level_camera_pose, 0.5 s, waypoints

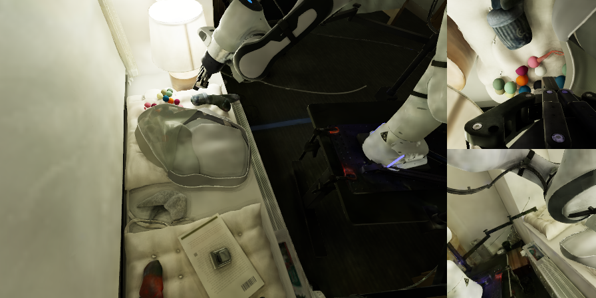R -101 569 650, -50 86 5, -3 4 -100, 0. Camera 756, 0 84 55, 100 0 0
R475642413450586505497504400000

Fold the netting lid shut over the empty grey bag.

R473632400445583489441452435000
